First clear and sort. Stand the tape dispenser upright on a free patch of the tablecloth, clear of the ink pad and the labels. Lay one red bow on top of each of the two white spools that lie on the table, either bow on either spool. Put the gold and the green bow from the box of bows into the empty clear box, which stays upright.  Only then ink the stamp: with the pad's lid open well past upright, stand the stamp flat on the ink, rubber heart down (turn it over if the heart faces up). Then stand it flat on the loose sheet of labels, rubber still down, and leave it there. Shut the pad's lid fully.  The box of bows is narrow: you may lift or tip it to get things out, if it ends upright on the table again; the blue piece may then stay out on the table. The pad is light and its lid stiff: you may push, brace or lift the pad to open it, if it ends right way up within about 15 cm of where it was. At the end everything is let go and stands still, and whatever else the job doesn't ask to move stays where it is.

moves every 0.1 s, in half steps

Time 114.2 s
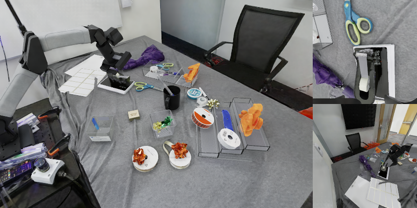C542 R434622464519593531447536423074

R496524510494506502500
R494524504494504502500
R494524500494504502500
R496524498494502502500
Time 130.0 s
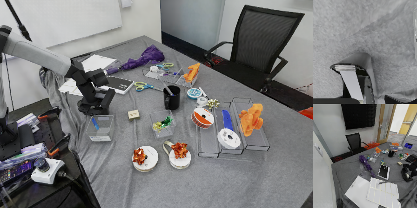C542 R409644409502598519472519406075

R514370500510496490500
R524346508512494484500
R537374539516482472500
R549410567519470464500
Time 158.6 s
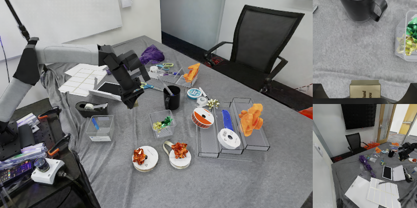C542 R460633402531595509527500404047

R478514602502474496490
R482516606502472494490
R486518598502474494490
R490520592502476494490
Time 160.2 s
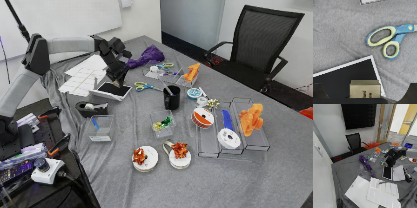C542 R437639450521594526578500437047

R429502537496472504490
R447492531500480502490
R457496535502488500490
R473498536504494498490
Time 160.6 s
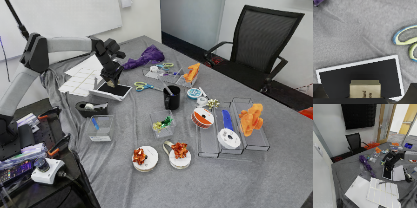C542 R427642455515595526585501447047

R485500530
R496512520
R500522514
R500530508
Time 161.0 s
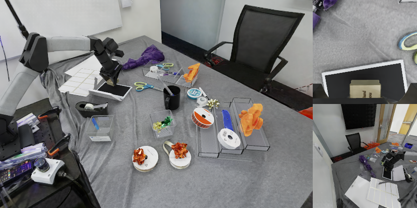C542 R426642458516595528585501448047

R496530504
R496532502
R498530502
R498536502
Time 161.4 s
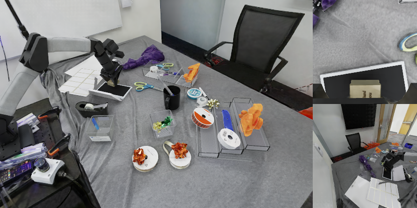C542 R427644459517594529585501448047

R496542498
R494544498
R494540498
R494536498
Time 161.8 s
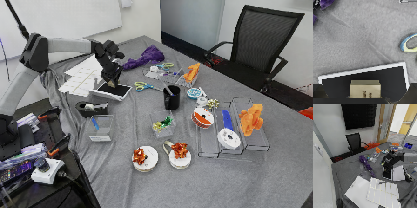C542 R427645459517594529585501448047

R494536496496504502490
R492534496496504504490
R492534494496504504490
R494530494494504504490
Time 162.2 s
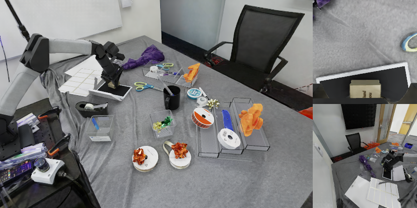C542 R426648459517594529585501447047

R496520494
R498506498
R502494500
R502494500
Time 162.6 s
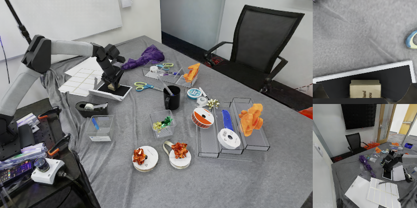C542 R426651458516595527584502446047

R502494500
R502494500
R502494500
R502494500
R502494500
R502494500
R500494502
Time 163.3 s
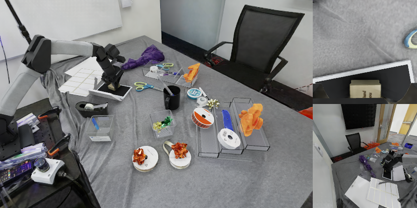C542 R426650458516595527584501446047

R500496502
hold
hold
hold
R498500502502498500514
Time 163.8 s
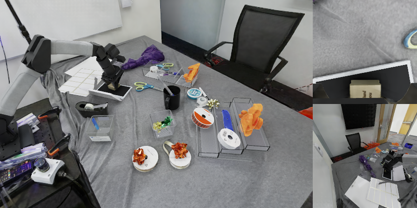C542 R426650458516595527584501446047

R500500502502498500509
R498500502502498500507
R500500500502500500495
hold
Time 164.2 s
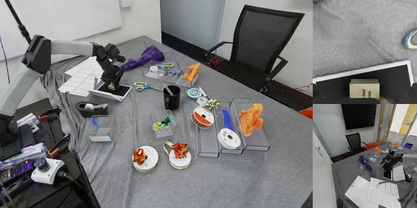C542 R426650458516595527584501446054

hold
hold
hold
R500496502500498498493
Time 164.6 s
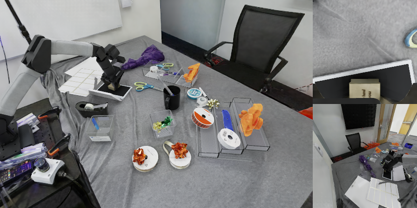C542 R426651458516595526584501446052

R500494504502498498493
R502494502502500498487
R502494502502500498487
R502494502500500498493
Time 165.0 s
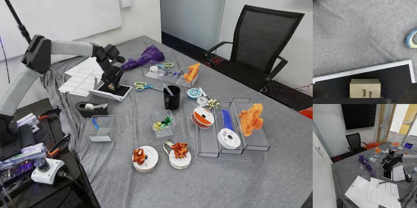C542 R426651458516595527584501446047

R502494502500500500487
R502494502500500500493
R502494502500500500493
R502456502500500500493
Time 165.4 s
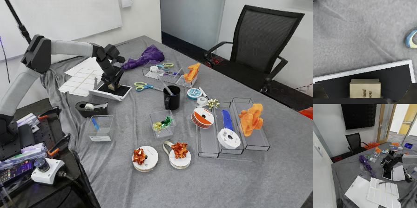C542 R426650458516595527584501446047

R502418502
R476414514500496498490
R446426521500490500490
R426450519498488502490
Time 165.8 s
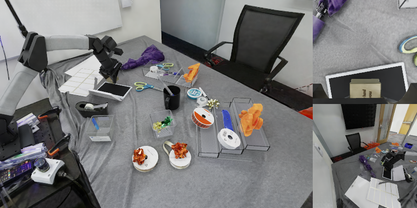C542 R424639462518594530586500448047

R410478520496486504490
R406496518494488506490
R412504520494490504490
R444500517
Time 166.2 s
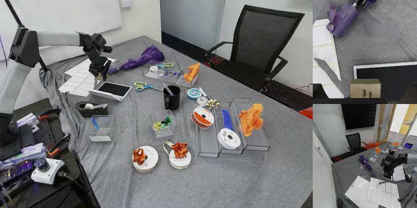C542 R409639466512595528590501457047

R448492523502496498490
R444486527504494498490
R433484533504494496490
R454484525504496496490
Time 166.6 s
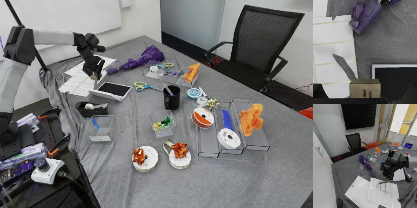C542 R399639469510595529593502463047

R443488529504494496490
R439490529502494498490
R429492529502494498490
R452492519
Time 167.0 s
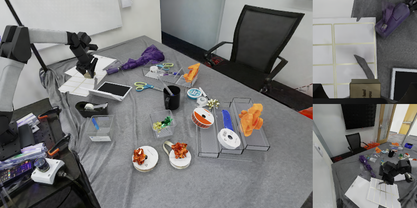C542 R388639474508595530595502469047

R448496521502498498490
R442498525502498498490
R446498525502498496490
R450510523
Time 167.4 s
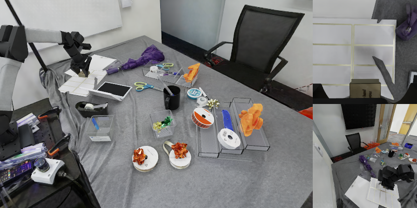C542 R378639479507595531596502474047

R454520519
R468524511500506498490
R486534506498508498490
R498540500498508498490
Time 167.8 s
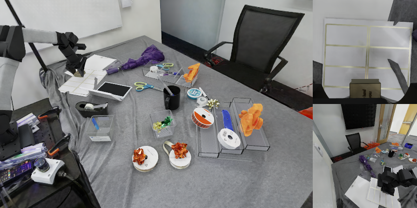C542 R371641482506594533597502475047

R506544498498508498490
R506544492496506500490
R506544492494506500490
R506544494494506500490
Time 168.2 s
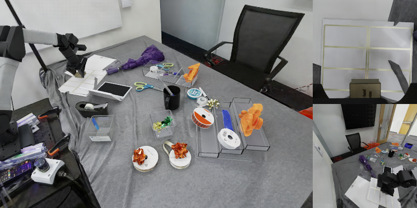C542 R371642482507594534597502475047

R506548492494506500490
R504554490492506500490
R504560486492506500490
R504560486490506502490
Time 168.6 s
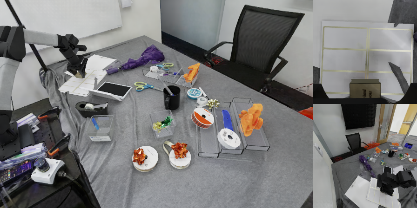C542 R371644483508593535597502475047

R504554484490506502490
R504546488492504500490
R504538488492504500490
R504536488492504500490
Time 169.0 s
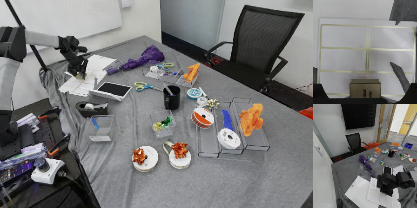C542 R371646483507594534597502474047

R504536486492506500490
R504536486492504500490
R502534488492504500490
R502526488494504502490
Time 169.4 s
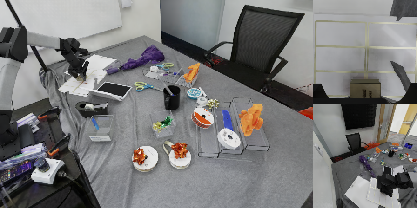C542 R371649482508594532596501473047

R502514492
hold
R504494504
R504494504
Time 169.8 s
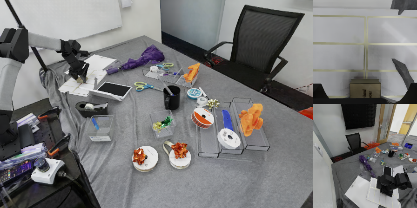C542 R371651480508595530596501472047

R504494504
R502494504
R502494504
R500494504
R500494504
R500494504
R500494504
R500494504502500500523
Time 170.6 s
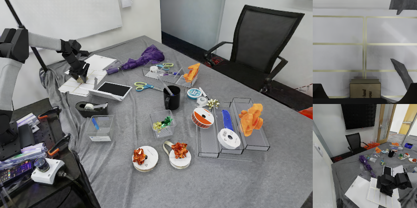C542 R372651480508595530596501472049

R500494504502498500523
R500494504502498500518
R500494504
R500494502
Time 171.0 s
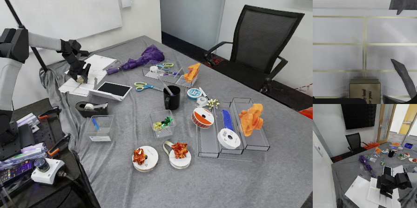C542 R372651480508595530596501472068

R500494502
R500494502
R500494502
R498450490
R494404480
R499364460502500498500
R503340446
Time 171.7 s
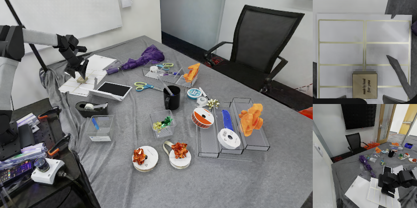C542 R372640479509594533596501472068

R519372430508502496500
R530422411506504496500
R534472397502504498500
R523502424
